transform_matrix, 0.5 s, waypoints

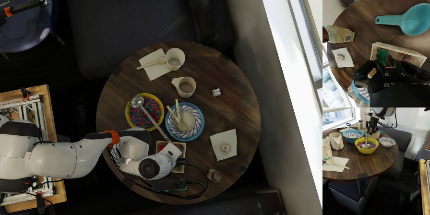R 691 -200 35, 31 -3 -95, -95 10 -31, 38. Camera 644 -132 1347, 2 14 -99, 98 -19 0
matrix: -0.098 -0.946 0.309 0.691 -0.995 0.095 -0.025 -0.200 -0.005 -0.310 -0.951 0.035; gripper: 0.038

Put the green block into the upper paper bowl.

matrix: -0.098 -0.945 0.313 0.696 -0.995 0.094 -0.030 -0.198 -0.001 -0.314 -0.949 0.025; gripper: 0.039
